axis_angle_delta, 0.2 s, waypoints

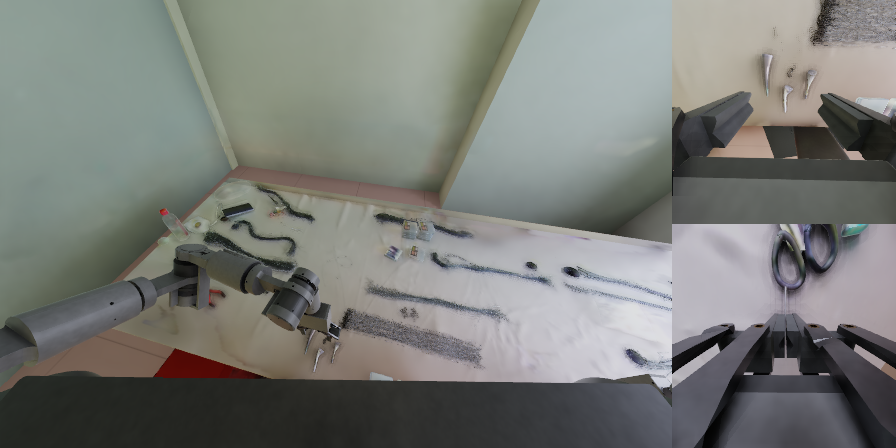R 172 -810 29, 0 0 -100, -100 9 0, 1. L 325 63 152, -1 0 -100, -23 -97 0, 72. Base. Camera 108 -2 892, 69 1 -72, 1 -100 0

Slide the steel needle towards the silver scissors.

right position: -0.3 -0.3 -0.2; rotation: 0.97 0.14 -0.19 0.2; gripper: 0.2
left position: 0.0 0.0 0.0; rotation: -0.71 0.22 0.67 0.1; gripper: 7.4
base: 0.0 0.0 0.0
